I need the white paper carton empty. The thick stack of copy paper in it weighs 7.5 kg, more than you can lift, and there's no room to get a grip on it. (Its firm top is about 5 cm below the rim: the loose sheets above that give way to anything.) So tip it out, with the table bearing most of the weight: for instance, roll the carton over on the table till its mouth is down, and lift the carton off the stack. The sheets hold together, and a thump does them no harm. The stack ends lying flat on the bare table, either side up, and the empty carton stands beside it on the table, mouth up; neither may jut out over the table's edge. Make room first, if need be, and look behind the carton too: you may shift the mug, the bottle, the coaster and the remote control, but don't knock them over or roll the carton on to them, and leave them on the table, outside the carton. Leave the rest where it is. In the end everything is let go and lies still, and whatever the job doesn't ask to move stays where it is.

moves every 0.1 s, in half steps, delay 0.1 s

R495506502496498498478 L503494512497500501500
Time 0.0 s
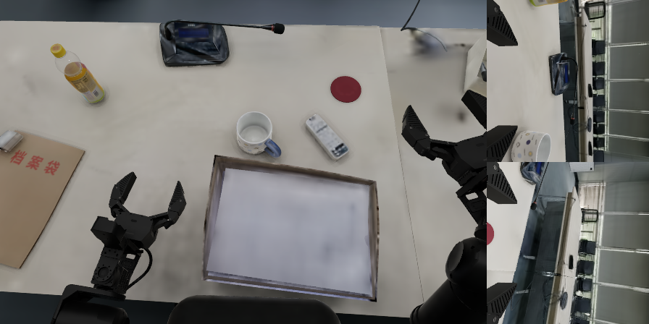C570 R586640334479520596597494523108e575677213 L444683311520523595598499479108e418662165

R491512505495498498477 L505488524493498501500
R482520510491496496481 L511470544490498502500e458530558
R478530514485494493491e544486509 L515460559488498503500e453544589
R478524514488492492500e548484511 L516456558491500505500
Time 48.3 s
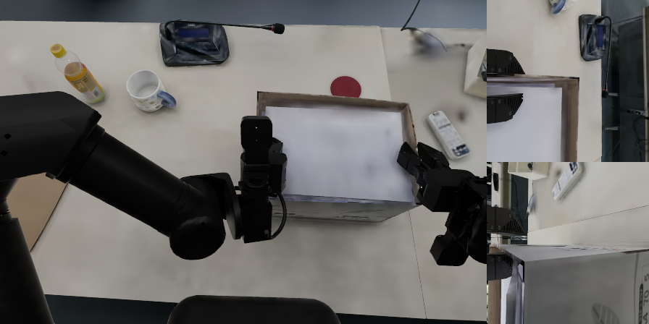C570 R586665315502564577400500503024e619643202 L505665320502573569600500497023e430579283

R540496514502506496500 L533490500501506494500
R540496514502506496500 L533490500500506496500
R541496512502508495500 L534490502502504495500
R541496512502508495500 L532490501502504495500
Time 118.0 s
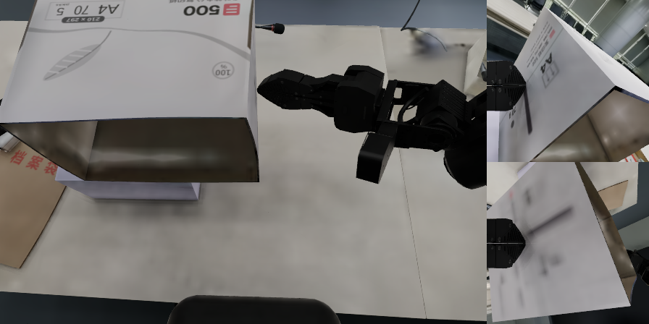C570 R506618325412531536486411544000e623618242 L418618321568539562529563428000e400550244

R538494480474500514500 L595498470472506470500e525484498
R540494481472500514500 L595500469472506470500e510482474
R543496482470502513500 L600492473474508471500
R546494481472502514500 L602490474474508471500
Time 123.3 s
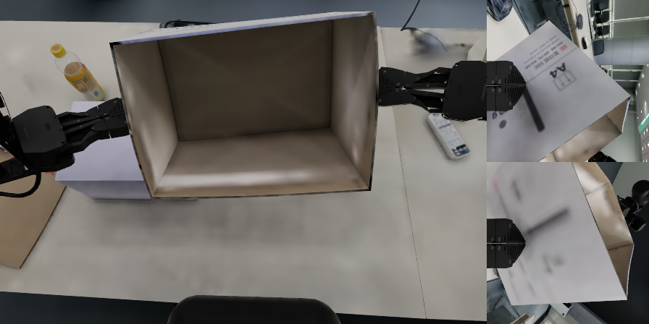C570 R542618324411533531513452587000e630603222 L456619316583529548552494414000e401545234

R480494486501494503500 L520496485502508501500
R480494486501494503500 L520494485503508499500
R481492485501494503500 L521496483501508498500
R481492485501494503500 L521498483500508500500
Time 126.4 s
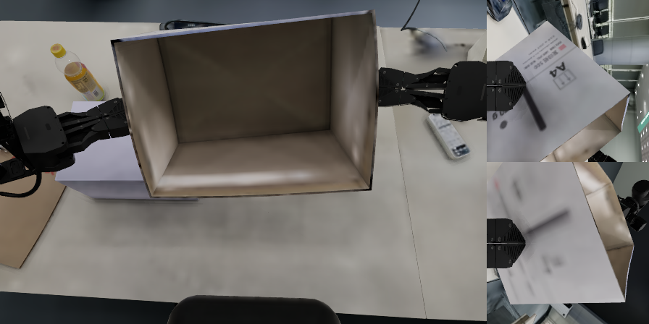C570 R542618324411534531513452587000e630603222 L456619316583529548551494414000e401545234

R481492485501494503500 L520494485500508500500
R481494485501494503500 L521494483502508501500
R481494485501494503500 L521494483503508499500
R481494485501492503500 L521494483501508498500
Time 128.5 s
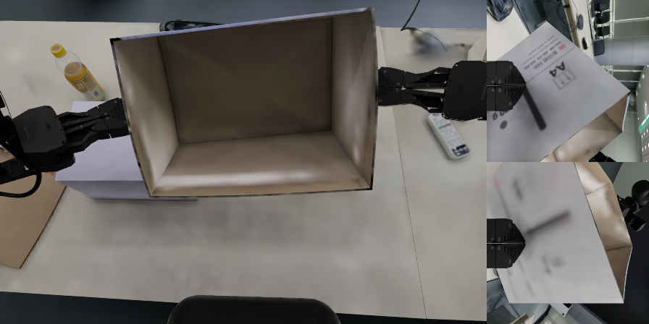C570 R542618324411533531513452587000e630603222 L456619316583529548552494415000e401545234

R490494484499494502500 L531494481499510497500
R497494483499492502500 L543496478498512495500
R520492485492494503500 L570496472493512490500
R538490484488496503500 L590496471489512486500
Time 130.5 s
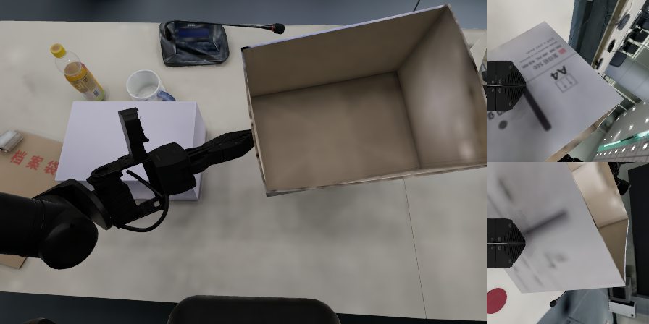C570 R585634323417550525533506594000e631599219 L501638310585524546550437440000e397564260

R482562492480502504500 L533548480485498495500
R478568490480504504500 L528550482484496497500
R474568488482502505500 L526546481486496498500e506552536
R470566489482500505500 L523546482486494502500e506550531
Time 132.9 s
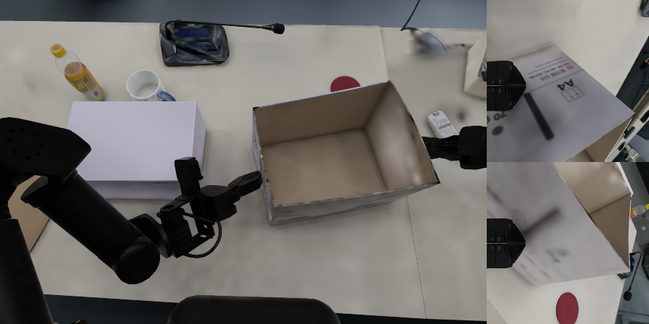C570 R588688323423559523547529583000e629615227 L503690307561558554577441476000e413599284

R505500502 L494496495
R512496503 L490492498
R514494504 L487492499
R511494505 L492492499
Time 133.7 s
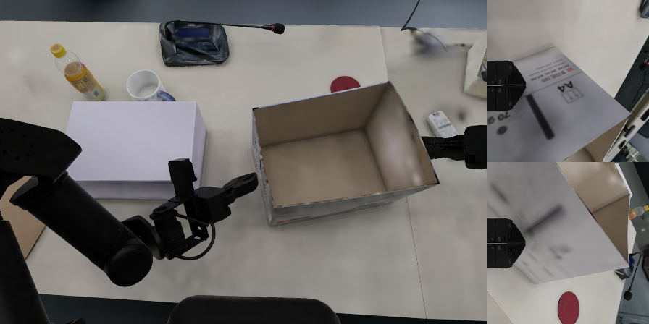C570 R590687323422559522546530583000e628615228 L501689306562558553576440475000e411596283

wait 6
R526492505500502500540 L487484494499498502530
R552486511500502500540 L474468488499498502530
R553460513501502498533 L477444487500500500524
R539436511503500499514 L483428488500500500509
R534422511 L489418491e441438447
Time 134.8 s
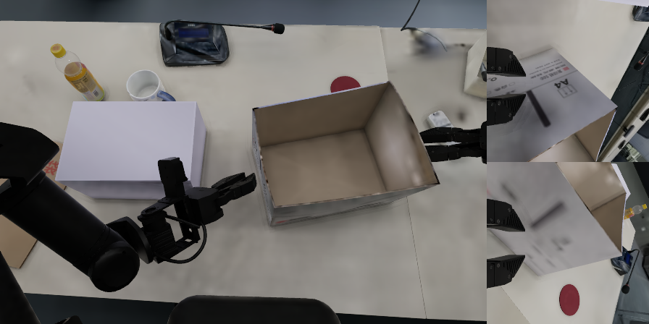C570 R597684324422559522547531583036e628615229 L498683304562558553577441476027e407591280

R539426511 L489418491e433444435
R531440510 L492430494
R523454508 L495446496
R512476503 L496474498
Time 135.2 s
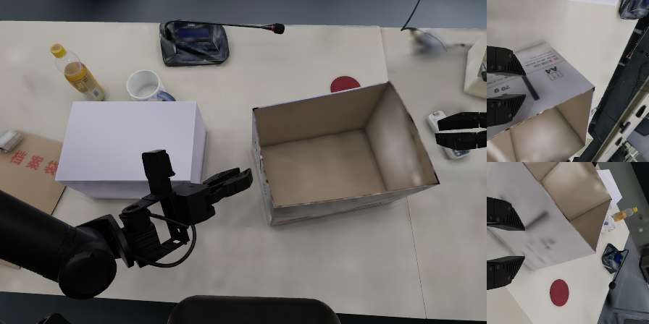C570 R604669326422559522546530584040e628612229 L495666302562558553577441476028e396579269

R504492502 L500490500e487502490
R503500499 Le493508497
hold
hold
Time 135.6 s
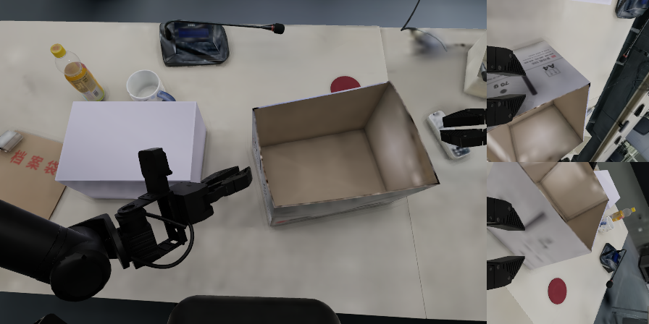C570 R605667327422559522546529584040e629612229 L495664302562558553577441475028e393577266

hold
hold
hold
hold
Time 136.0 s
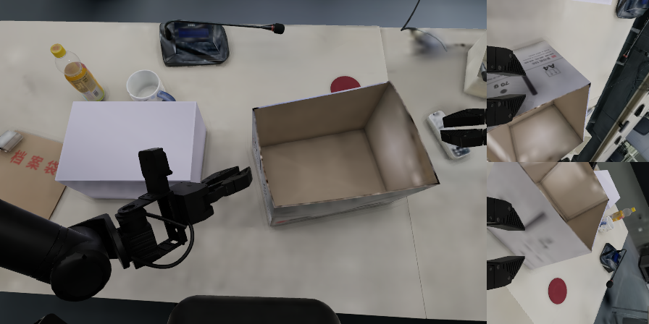C570 R605667327422559522546529584040e629612229 L495664302562558553577441475028e393577266

hold
hold
hold
hold
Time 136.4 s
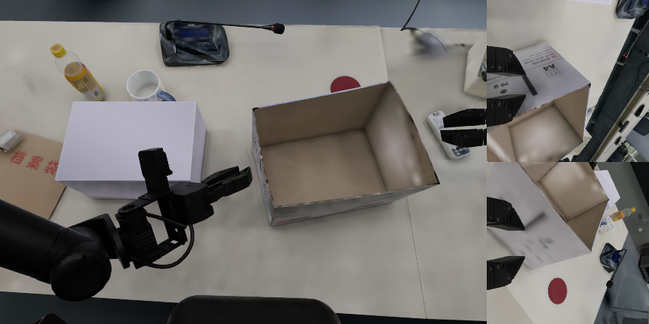C570 R605667327422559522546529584040e629612229 L495664302562558553577441476028e393577266

hold
hold
hold
hold
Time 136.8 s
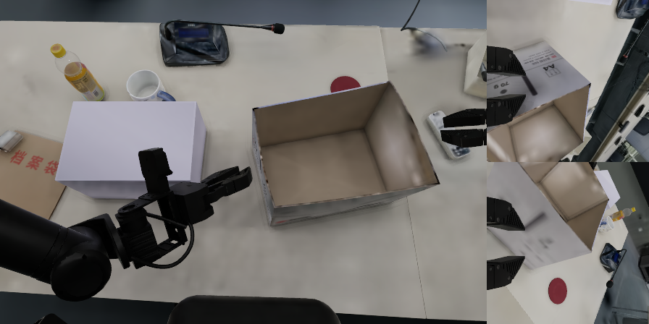C570 R605667327422559522546529584040e629612229 L495664302562558553577441476028e393577266

done
